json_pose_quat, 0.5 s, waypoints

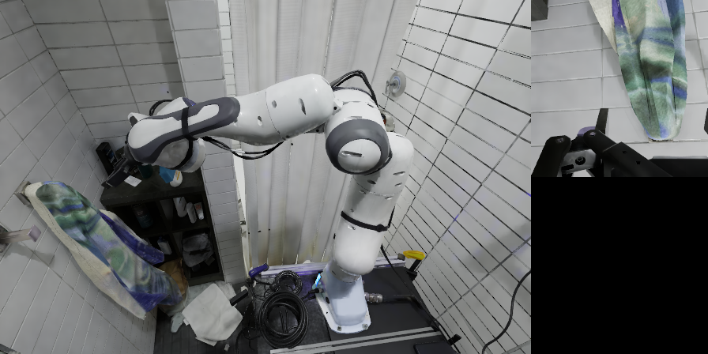R 213 688 428, 2 80 -60, -100 4 3, 88. Camera -394 308 906, 75 -9 -65, -12 -99 0
{"arm": {"position": [0.213, 0.688, 0.428], "rotation": [0.316, -0.614, 0.649, 0.319], "gripper": 0.088}}

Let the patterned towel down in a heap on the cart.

{"arm": {"position": [0.201, 0.707, 0.428], "rotation": [0.321, -0.637, 0.612, 0.343]}}
